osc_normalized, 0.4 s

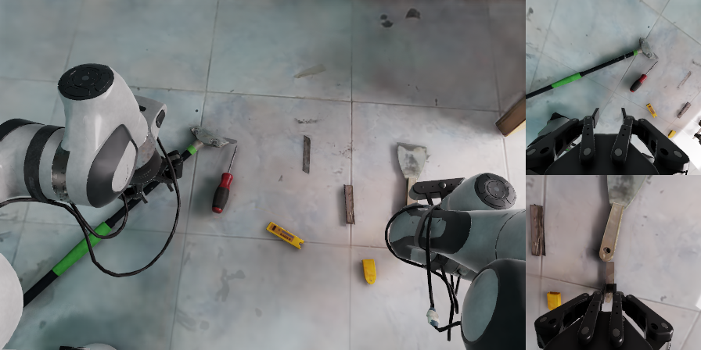R 351 -405 24, 0 1 -100, 19 -98 -1, 18. L 353 178 243, -6 -5 -100, 50 -87 1, 50. Camera 75 -49 1090, 36 3 -93, 8 -100 0

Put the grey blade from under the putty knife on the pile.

[0.160, 0.328, 0.012, -0.007, 0.006, -0.057, 0.62, 0.009, -0.277, -0.214, -0.124, 0.183, 0.188, -0.11]
